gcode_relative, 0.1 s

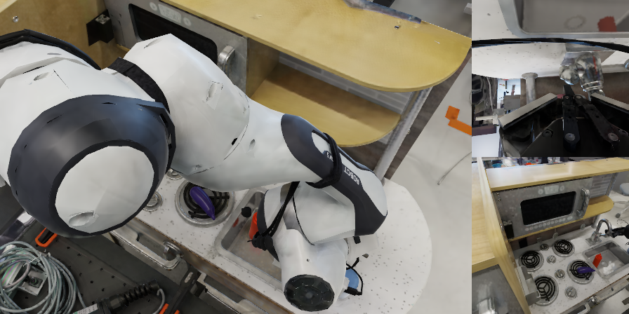R 671 -237 84, 77 18 -62, -14 98 10, 0. Camera 215 -306 897, 44 30 -84, 56 -83 0

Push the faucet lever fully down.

G91 G1 X-1.3 Y0.4 Z-3.6 A-0.3 B0.2 C0.2 S0.0
